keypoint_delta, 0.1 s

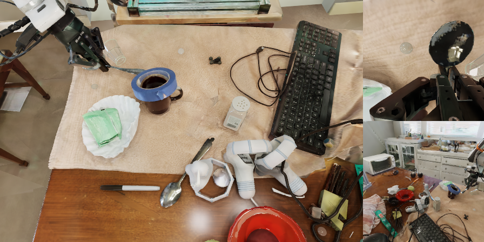R -215 509 432, 44 89 -15, 28 2 96, 10. Camera 556, 0 89 46, 100 0 0

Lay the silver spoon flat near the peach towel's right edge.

R490515497493500483502502512
